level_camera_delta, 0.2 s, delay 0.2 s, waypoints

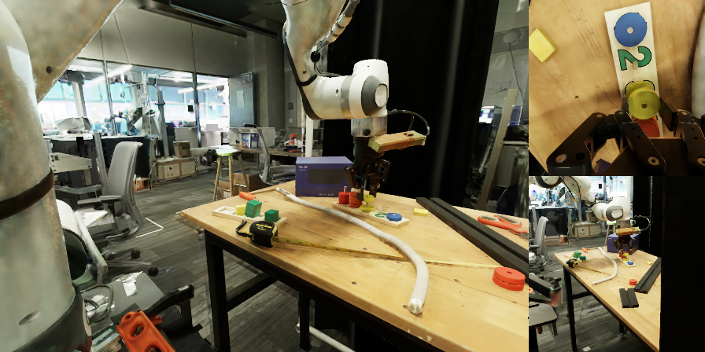R 281 209 703, 6 100 7, -94 8 -34, 36. Camera 267, 0 21 98, 100 2 0

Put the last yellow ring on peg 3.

R503506502500501499486
